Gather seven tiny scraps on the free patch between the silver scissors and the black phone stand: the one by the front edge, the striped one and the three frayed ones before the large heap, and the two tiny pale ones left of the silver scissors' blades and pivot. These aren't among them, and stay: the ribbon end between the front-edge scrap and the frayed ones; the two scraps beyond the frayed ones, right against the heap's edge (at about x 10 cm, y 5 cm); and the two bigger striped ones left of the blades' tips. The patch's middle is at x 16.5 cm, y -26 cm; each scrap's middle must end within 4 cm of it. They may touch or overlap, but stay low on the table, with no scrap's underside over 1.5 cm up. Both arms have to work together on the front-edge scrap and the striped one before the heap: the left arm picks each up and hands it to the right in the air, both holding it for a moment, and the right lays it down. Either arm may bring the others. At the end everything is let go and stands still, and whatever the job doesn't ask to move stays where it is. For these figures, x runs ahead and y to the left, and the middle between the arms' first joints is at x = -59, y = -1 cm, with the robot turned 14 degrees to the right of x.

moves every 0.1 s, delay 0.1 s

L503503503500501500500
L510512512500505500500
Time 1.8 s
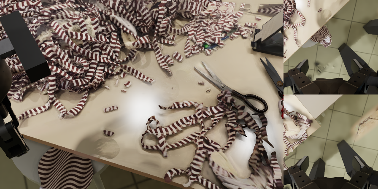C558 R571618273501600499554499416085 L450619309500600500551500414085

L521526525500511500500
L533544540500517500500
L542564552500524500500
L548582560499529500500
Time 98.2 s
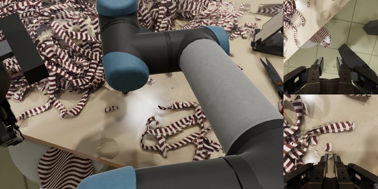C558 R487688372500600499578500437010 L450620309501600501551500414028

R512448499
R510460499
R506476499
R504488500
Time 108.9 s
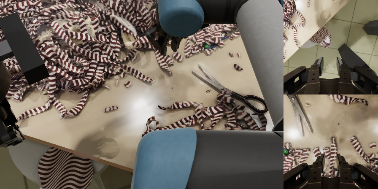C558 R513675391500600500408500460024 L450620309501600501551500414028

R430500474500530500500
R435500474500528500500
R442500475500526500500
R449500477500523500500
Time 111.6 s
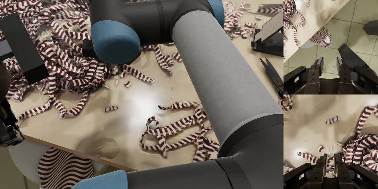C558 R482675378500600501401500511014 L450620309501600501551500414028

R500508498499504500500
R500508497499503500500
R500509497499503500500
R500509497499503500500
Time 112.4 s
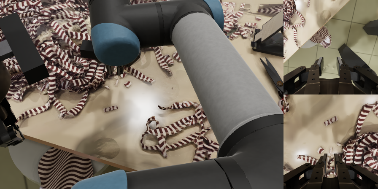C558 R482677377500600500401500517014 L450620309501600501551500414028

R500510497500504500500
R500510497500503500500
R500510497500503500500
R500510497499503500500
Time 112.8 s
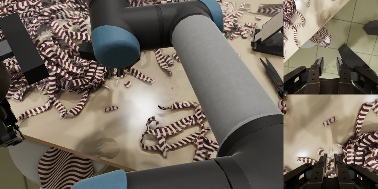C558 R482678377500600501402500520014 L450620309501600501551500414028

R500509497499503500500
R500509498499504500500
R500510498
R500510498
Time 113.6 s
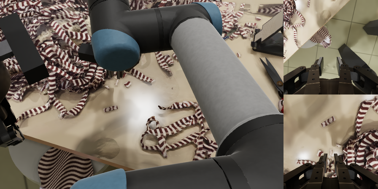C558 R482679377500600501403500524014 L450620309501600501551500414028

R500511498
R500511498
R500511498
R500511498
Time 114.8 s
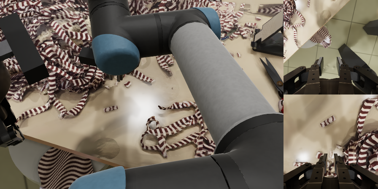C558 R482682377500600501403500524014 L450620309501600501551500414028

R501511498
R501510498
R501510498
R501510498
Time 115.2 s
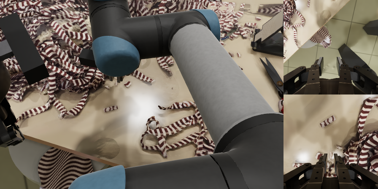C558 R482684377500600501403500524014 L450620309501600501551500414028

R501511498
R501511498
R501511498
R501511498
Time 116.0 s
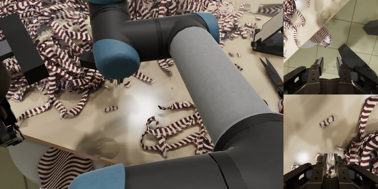C558 R482685377500600501403500524014 L450620309501600501551500414028

R501511498
R501510498
R501510498
R501510498
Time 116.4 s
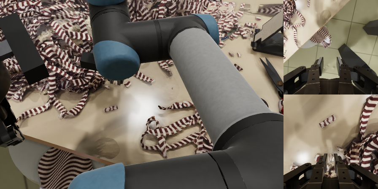C558 R482686377500600501403500524014 L450620309501600501551500414028

R501509498
R501509498
R501509498
R501508498
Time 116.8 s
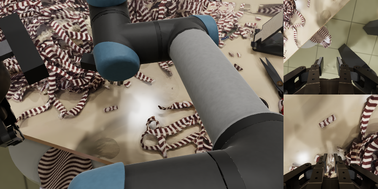C558 R482687377500600501403500524014 L450620309501600501551500414028

R501508498
R501508498
R501507498
R501506498
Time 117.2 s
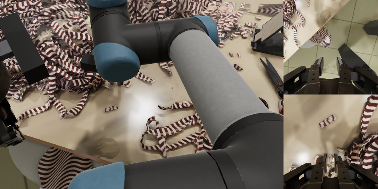C558 R482688377500600500403500524014 L450620309501600501551500414028

R500505498
R500503499
hold
hold
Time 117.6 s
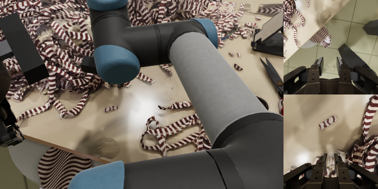C558 R482689376500600500403500524014 L450620309501600501551500414028

hold
hold
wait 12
R500499500500500500489
R500499500500500500489
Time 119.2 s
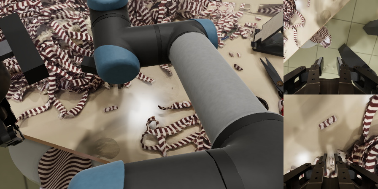C558 R482690376500600500403500524014 L450620309501600501551500414028

R500499500500500500489
hold
R500499500500500500495
R500499500500500500495
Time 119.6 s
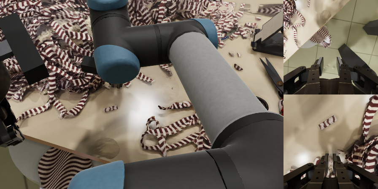C558 R482689376500600500403500524008 L450620309501600501551500414028

R500499500500500500495
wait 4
R500494500
R500488500
R506465500
R512444499
R512449499
R510461499
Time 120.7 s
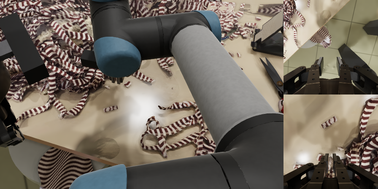C558 R483682376500600500403500524008 L450620309501600501551500414028

R506477499
R503488499
R501496500
hold
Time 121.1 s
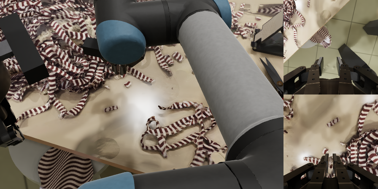C558 R485674376500600500403500524008 L450620309501600501551500414028

R499504500
R499505500
R499505500
R499505500
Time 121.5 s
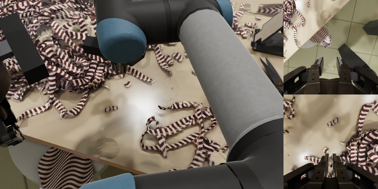C558 R485673376500600500403500524008 L450620309501600501551500414028

R499505499
R499505499
R499504499
R499503499
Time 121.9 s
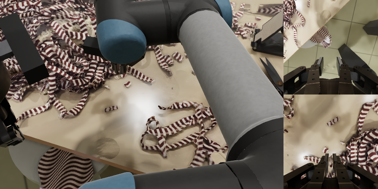C558 R485674376500600500403500524008 L450620309501600501551500414028

hold
hold
hold
hold
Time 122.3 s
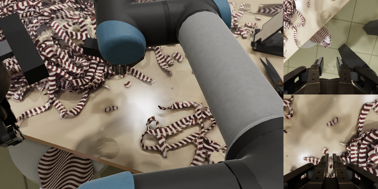C558 R485675376500600500403500524008 L450620309501600501551500414028

hold
R501499500500499500492
R505499502500497500492
R510499504500494500492
R516500507500490500492
R524500511501487500492
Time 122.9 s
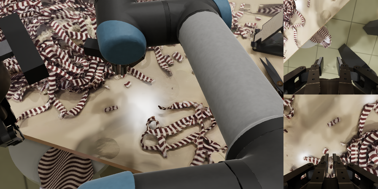C558 R486675376500600499402500522008 L450620309501600501551500414028

R531500514501483500492
R537500517501479500492
R543500520501476500492
R549501522501473500492
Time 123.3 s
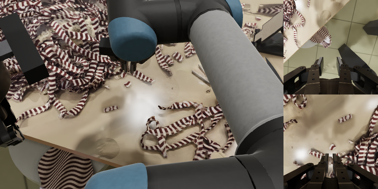C558 R492675379500600499400500509008 L450620309501600501551500414028

R554501522501471500492
R559501523500469500492
R562501522500467500492
R565502522500465500492
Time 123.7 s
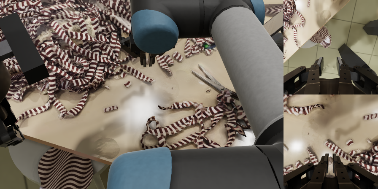C558 R504676384500600500401500485008 L450620309501600501551500414028

R568502521501464500492
R570502520501464500492
R571502518501464500492
R570502517501464500492
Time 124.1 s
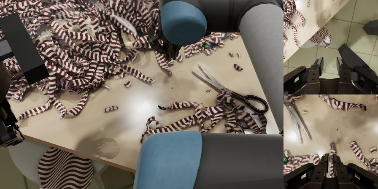C558 R519677389500600500410500457008 L450620309501600501551500414028

R569502515500464500492
R568502513500465500492
R565502511500467500492
R562501510501469500492
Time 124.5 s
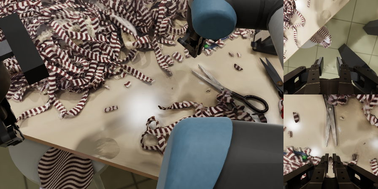C558 R535678393500600499426499432008 L450620309501600501551500414028

R558501508501472500492
R553501507501474500492
R547501505501477500492
R540501504500481500492
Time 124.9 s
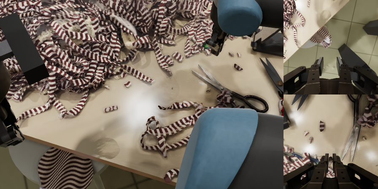C558 R548678395500600500445499416008 L450620309501600501551500414028

R533500503500485500492
R524499503500489500492
R517499503501493499492
R511499502501496499492
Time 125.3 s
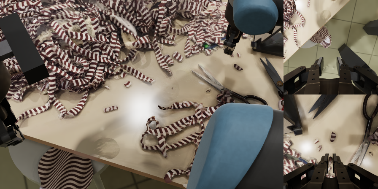C558 R556679396499600499457499410008 L450620309501600501551500414028

R507499502
R505499502
R504499501
R503499501
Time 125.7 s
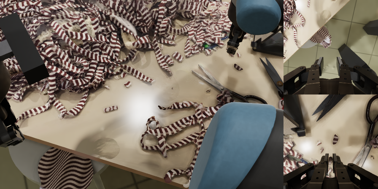C558 R557679396500600500459500409008 L450620309501600501551500414028

R502499501
hold
hold
hold
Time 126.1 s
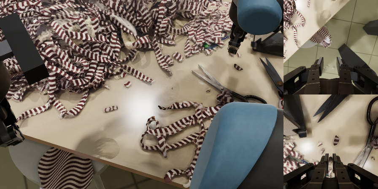C558 R558679396500600500460500409008 L450620309501600501551500414028

R500505500
R500511500
R500517500
R499520500
R499523499
R499525499
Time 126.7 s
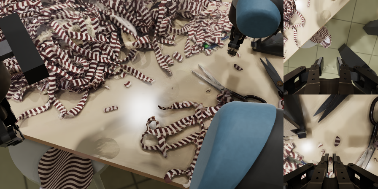C558 R558681397500600501460501409008 L450620309501600501551500414028

R499522498
R499518498
R499513498
R499509498
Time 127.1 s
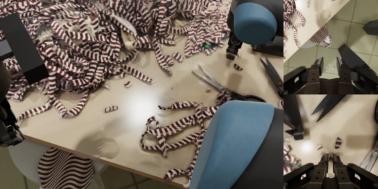C558 R558686397500600501460501409008 L450620309501600501551500414028

R499507498499500501516
R499505498499500501516
R499504498499500501516
R499502499499500500516
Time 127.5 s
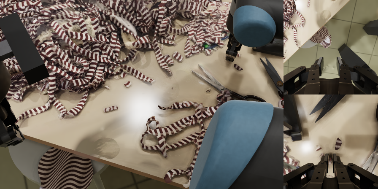C558 R558688397500600500459500409011 L450620309501600501551500414028

R499501499500500500510
hold
hold
hold
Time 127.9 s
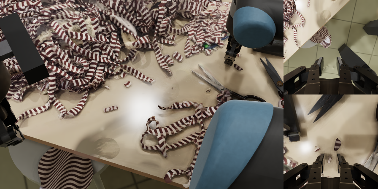C558 R558689396500600500459500409024 L450620309501600501551500414028

R500498501
R500497501
R500497501
R500497501
R500491501
R500485501
R500464501
R500443501
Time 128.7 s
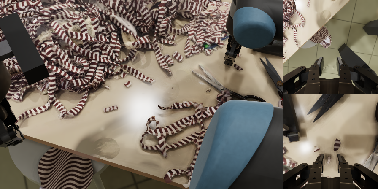C558 R558688396500600499459499409024 L450620309501600501551500414028

R500447502
R500456502
R500470502
R500481503
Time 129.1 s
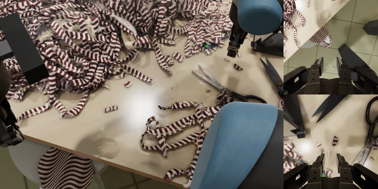C558 R558678396500600499459499409024 L450620309501600501551500414028

R500486503
R500489503
R500491503
R500494502
